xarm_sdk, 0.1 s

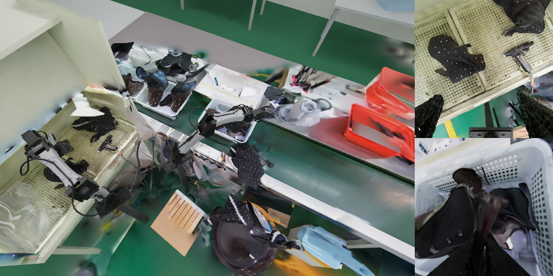R -58 -747 186, 50 -35 -79, -86 -33 -39, 12. L 273 276 371, 46 1 -89, 1 -100 0, 94. Camera -562 -57 1315, 40 -31 -86, -61 -80 0
right.set_servo_cartesian([-58.0, -747.0, 185.6, -153.5, -27.7, -81.7])
right.set_gripper_position(108)
left.set_servo_cartesian([272.7, 275.9, 370.8, -179.8, -27.7, 0.5])
left.set_gripper_position(850)

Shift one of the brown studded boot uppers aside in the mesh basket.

right.set_servo_cartesian([-27.1, -738.6, 172.0, -143.0, -20.7, -89.0])
right.set_gripper_position(0)
left.set_servo_cartesian([272.6, 275.9, 370.9, -179.8, -27.7, 0.5])
